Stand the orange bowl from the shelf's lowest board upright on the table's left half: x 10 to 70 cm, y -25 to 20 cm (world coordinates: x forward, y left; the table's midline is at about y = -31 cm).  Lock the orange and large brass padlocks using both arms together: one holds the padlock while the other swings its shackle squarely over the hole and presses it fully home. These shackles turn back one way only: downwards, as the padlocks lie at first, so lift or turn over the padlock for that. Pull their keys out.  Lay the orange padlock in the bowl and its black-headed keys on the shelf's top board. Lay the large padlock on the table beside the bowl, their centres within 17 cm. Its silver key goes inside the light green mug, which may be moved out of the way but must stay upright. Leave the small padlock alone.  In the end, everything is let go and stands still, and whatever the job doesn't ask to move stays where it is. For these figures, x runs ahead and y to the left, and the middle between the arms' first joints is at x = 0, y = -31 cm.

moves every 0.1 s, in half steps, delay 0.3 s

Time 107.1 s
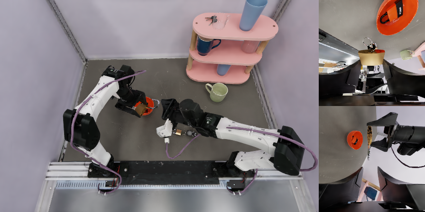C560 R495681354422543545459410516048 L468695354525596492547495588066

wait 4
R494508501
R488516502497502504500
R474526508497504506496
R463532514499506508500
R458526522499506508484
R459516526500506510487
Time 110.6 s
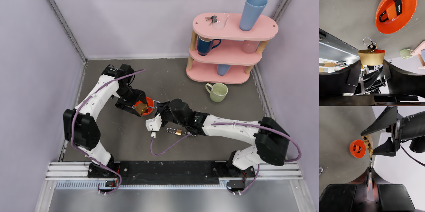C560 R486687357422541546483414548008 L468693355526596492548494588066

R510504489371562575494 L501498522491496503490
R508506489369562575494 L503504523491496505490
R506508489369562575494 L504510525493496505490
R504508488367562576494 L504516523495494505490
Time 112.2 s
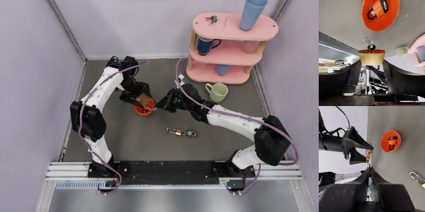C560 R486684358422540548548587506008 L473691363529595492548492587066

R510520489490502502494 L497530508496494510490
R510520489494500501494 L497530508496494510490
R510520489 L497528508497494508490
R508518489 L495524507499494508490
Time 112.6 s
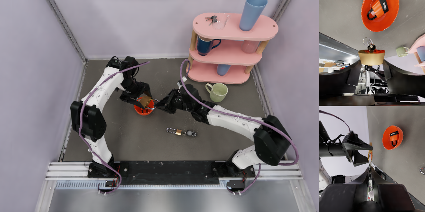C560 R486683358422540548541591491008 L473691363529596492549492587066

R506510491 L493516509499494508490
R501500492 L492506511501494506490
R501494494 L492500511503496505490
R499492494 L490498511504496503490
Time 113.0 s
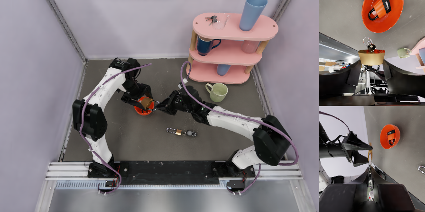C560 R487686357423542548542590487008 L474694362527596490549495587066

R499490494 L490498511504496503490
R499490494 L490498511504496503490
R499492496 L490498511504496503490
R490496502 L490498511504496503490
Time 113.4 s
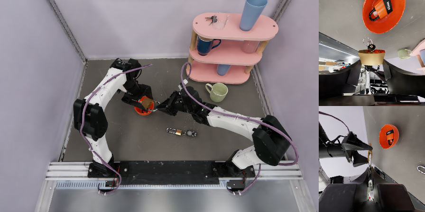C560 R487687357423542548542590487008 L475695362527596489549496587066

R478502509 L492498511504496503490
R472504514 L490498511504496503490
R467508519 L492498511
R467506517 L497494508
R472502514 L506492503
R476500510 L512490498501502492490
R478498509 L515488496499504492490
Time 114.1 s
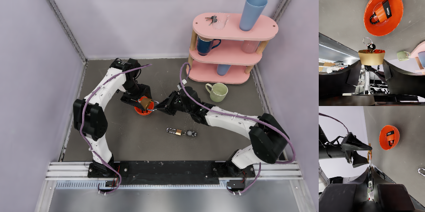C560 R486688359423541548541590488008 L473696363523597491547497588066

R479498507 L517488495500504490490
R479496507 L517488495500504490490
R479496507498500500494 L519488495500504490490
R479496507 L519488493500506490490
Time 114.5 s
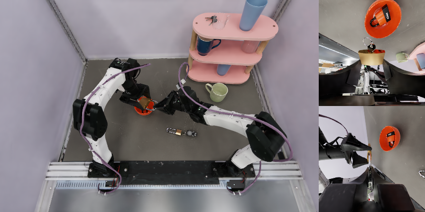C560 R485689360422541548541591488008 L471696364522597492546498589066

R479496507496500501494 L519488493500506490490
R481496505 L519488493500504490490
R486496500 L520490491498506490490
R490498496497500504494 L520490489498506490490
R490498496497500504494 L520490489498506490490
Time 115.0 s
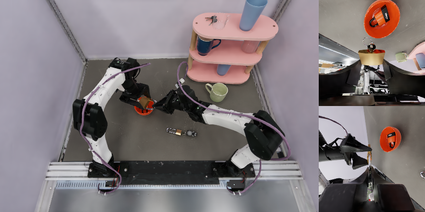C560 R483689361423541548541590487008 L471696365522597492545497589066

R490498496 L520492489498504490490
R490498496497500504494 L520490489498504490490
R492498497 L520490489498504490490
R493498495495500503494 L518492489497504491490
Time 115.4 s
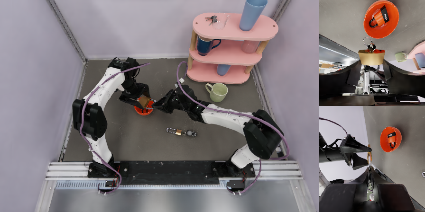C560 R483689361423542548540590485008 L471696365522597493545496589066

R495498495 L516492490497504491490
R495498495495500503494 L513494492497504493490
R494498497495500505494 L515492492497504493490
R494498497493500505494 L515492492497504491490
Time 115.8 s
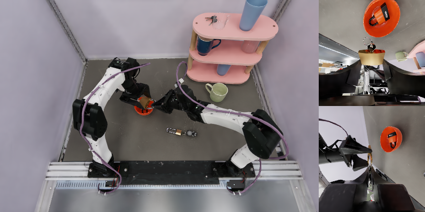C560 R482689361423542548540591484008 L472695364524597492546496589066

R494498497493500505494 L515492492497504491490
R494498497493502505494 L515492492497504491490
R492498497493502507494 L518492491497504491490
R492498497491502507494 L518492491497504491490
R494498499491502507494 L517492493497504491490
R494500499495500505494 L520490491498504490490
R492500501497500504494 L522490491498504490490
R492500501500498502494 L524490492498504490490
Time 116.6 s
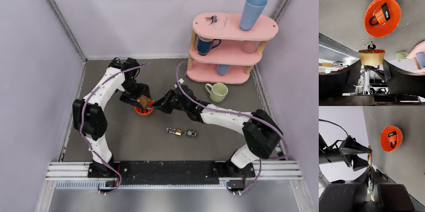C560 R482689361423542548539591483008 L472695364523597491546497589066

R494500501502496500494 L524490490498504488490
R498498498 L519490493498504490490
R503496494 L517492495499504492490
R507494491 L515494496499504494490
R512492488 L510496498501504496490
R516490486 L508498499
R516490486 L508498499
R519488483 L506498501502502498490
R523488481 L504500503
R521488483 L501500504
R521490485 L501500504
R518492487 L499502506506502503490
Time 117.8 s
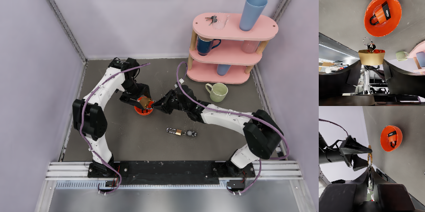C560 R482689361423542548539590483008 L472695364524597491546497589066

R516492486 L497502508506502503490
R516492486 L497502508506502503490
R516494486 L497502508506502503490
R516492486 L497502508506502503490
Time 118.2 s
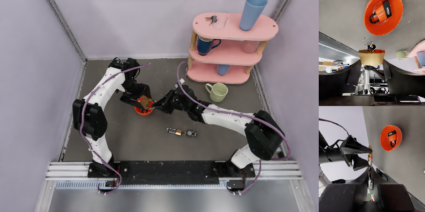C560 R483688360423543548539590483008 L473695363526596490546497589066

R516492486 L497502508506502503490
R509496491504496501520 L497502508506502503490
R505500495504496501520 L497504508506502503490
R513496496504496501518 L497502508505502505490
R533500509 L484506499500502510490
R563498524501506496500 L477508492498500512490
R583492527499506496500 L475510492496502514490
R595492541494498499500 L478510488498508512490
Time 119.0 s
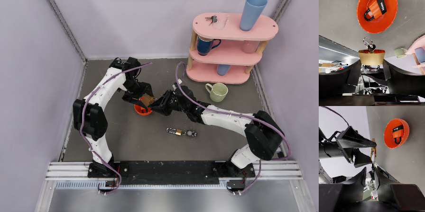C560 R480686357419540544537592486026 L476694365530595493546492588066

R594496547492492501500 L480510485500518510490
R578506547485480506500 L487508480503532507490
R560514544481470507500 L493506479506542503490
R544524539474462510500 L499504478508550501490
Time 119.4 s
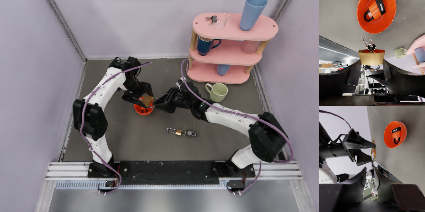C560 R486684360418538541535592485027 L475694365528596494547492588066

R539538533470458509500 L503502478510556500490
R532544517468458509500 L506502477510558500490
R521540505470458511500 L506502477510560500490
R509538495470458513500 L504502476510560498490
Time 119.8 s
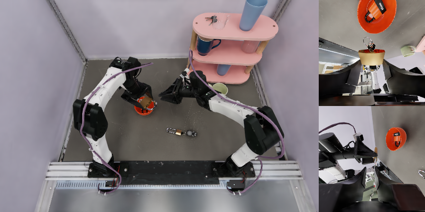C560 R492682369410533528530594483027 L474694363526596492561490579066

R501538492470460513500 L503502478509558497490
R509532493474472508500 L501504482506544499490
R511528494477478506494 L501502484504542499490
R511522494479480505495 L501504484504538499490
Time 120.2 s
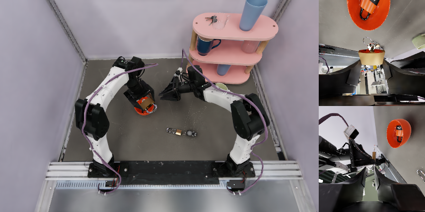C560 R490686371404528504526594478027 L475694361526596491579484560066

R508520499481482505500 L502502484504538499490
R514522504482488501500 L502504484502530500490
R516526501482492499500 L503502482502536498490
R514522498482492499500 L503502480504542499490
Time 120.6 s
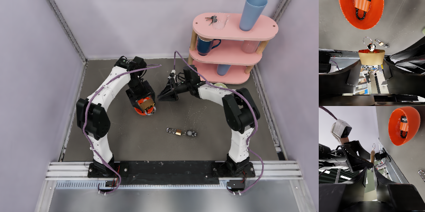C560 R488688371403521488524594475022 L476693359525596490588481544066

R516518501484494499500 L503502480506548499490
R516518502486498498500 L505502479506552499490
R520516503486502496500 L503502480504544499490
R521514507489504494500 L501504484502536500490
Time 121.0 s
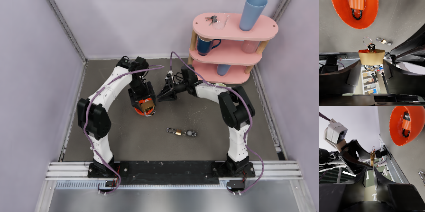C560 R487690370403518481523594473022 L476693357525596490593479529066

R521514507489504494500 L496504487500524500490
R521516507489504494500 L497504491500514502490
R519516505491504494500 L497504493498510502490
R515514504491504494500 L497504493498506502490
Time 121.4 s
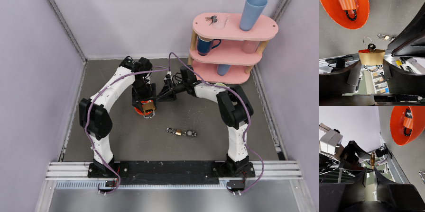C560 R487690370404517479522593472022 L477693355524596488597477510066

R514514504495504495500 L497504493498506502490
R512512504496504497500 L499504494
R506510501 L499504496
R503508496 L501504496
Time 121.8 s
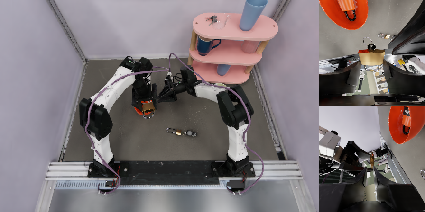C560 R488691370404517478524592469022 L477693355524596488597477506066

R500506498
hold
hold
R498496502
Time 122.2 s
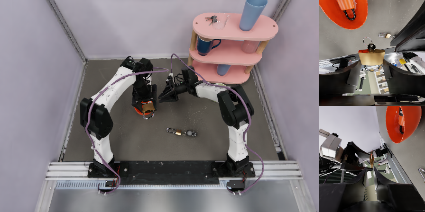C560 R489692370404518479524591467022 L477693355523596487597477505066

hold
hold
hold
hold
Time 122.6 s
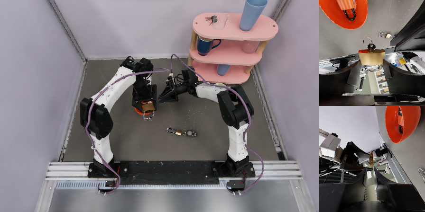C560 R489692370404518479524591467022 L477693355523596487597477504066

R492502499502500500500
R484504499506502501500
R468508497510502504500
R456512497512504504500
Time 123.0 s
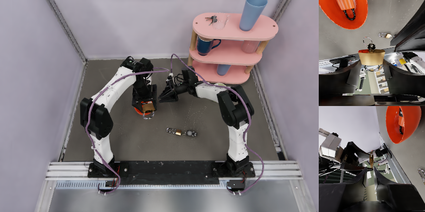C560 R489692370404518479524592468022 L477693355523596487597477504066

R448514494508502503500
R445516491
R454516495
R462512500
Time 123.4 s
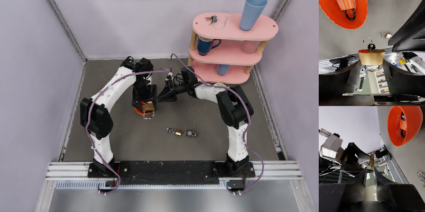C560 R486692370403517481522593471022 L477693355523596487597477504066

R469508501
R473504502
R479502503
R483502503
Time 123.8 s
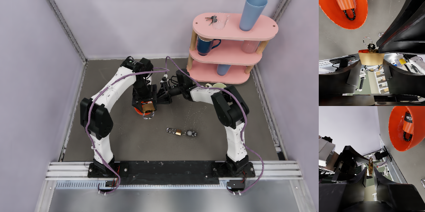C560 R481694369403516481521593472022 L477693355523596487597477504066

R487500504
R487502504
R487502504
R487500504
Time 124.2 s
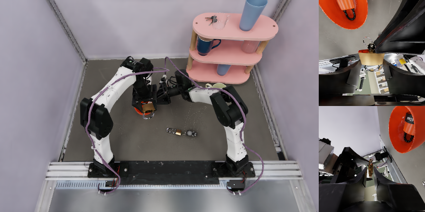C560 R479694369403516482521593471022 L477693355523596487597477504066

R491496503504500501479
R493490503504500503479
R497490504504500503487
R500494502
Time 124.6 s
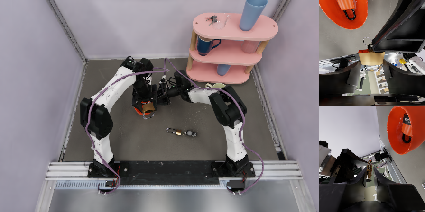C560 R478696369403517482522593471018 L477693355523596487597477505066

R500494502
R500494502
R501496508504502501500
R502498514504504501500
R501500520506506501500
R502502529508508501500
R501502533512510502500
R501504535512510502500
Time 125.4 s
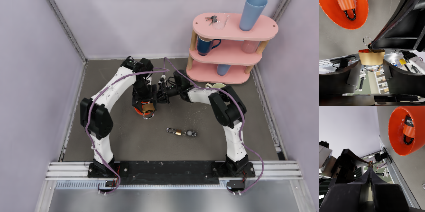C560 R478695369403517482522593472001 L477693355523597487597478505066

R502504539514512500500 L503498496
R503506543516512501500 L503496494
R505508547520514499500 L505496495
R506508550523514497500 L505496493495500495490
